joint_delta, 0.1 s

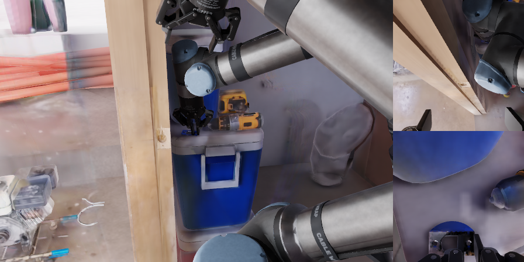R joints -46 -113 -89 -64 68 81, 624 16 15, 30 -23 -93, -62 -79 0, 16. L joints -66 -40 -107 -86 78 40, 297 182 349, 62 4 -78, -27 -93 -26, 88. Camera -346 474 455, 84 -40 -38, -44 -90 -2

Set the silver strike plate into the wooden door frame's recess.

R567593408498457677484
